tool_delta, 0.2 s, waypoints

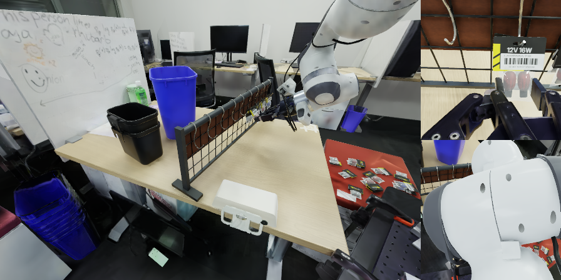R 216 331 696, -69 55 47, 56 0 83, 37. Camera 460, -1 54 84, 100 1 0

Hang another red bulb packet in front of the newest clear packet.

R499500500501500500515
